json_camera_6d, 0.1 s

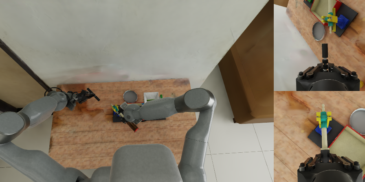R -78 190 1199, -20 26 95, 72 -62 32, 25. L -293 27 1171, 48 -9 87, -52 77 37, 15. Camera 1272, 0 -44 -90
{"right": {"position": [-0.078, 0.190, 1.199], "rotation": [-0.668, -0.742, 0.061, 0.717, -0.619, 0.320], "gripper": 0.025}, "left": {"position": [-0.293, 0.027, 1.171], "rotation": [0.706, 0.634, -0.317, -0.525, 0.768, 0.367], "gripper": 0.015}}

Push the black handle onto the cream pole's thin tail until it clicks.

{"right": {"position": [-0.078, 0.190, 1.199], "rotation": [-0.668, -0.741, 0.062, 0.717, -0.620, 0.320], "gripper": 0.000}, "left": {"position": [-0.288, 0.025, 1.182], "rotation": [0.702, 0.639, -0.316, -0.529, 0.764, 0.370], "gripper": 0.000}}
